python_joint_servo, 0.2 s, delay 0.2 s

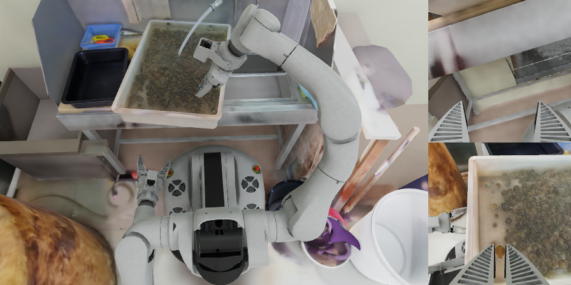R joints 61 -24 -112 -77 83 -65 66, 472 41 974, 9 46 -88, 96 -27 -4, 17. L joints 156 -2 -7 -168 14 25 -12, 364 261 647, 93 0 -36, -10 -96 -28, 119. Camera -128 17 1710, 47 -2 -88, -5 -100 0
right.servo_j([1.062, -0.412, -1.954, -1.347, 1.444, -1.128, 1.153])
right.gripper.move(0.017)
left.servo_j([2.718, -0.027, -0.127, -2.937, 0.240, 0.441, -0.206])
left.gripper.move(0.119)

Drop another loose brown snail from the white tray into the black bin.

right.servo_j([1.224, -0.686, -2.112, -1.631, 1.407, -1.181, 1.161])
right.gripper.move(0.014)
